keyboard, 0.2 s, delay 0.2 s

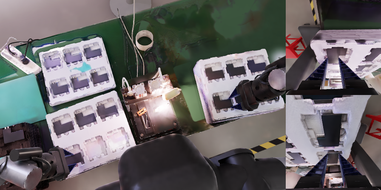R 381 968 222, -26 97 -5, 18 -1 -98, 38. L -286 981 -15, 24 97 9, -36 0 93, 38. Camera 1085, 0 97 26, 100 0 0

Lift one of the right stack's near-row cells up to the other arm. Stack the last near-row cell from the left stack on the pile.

R> r10 x15 L> a22 r12 w10 x16
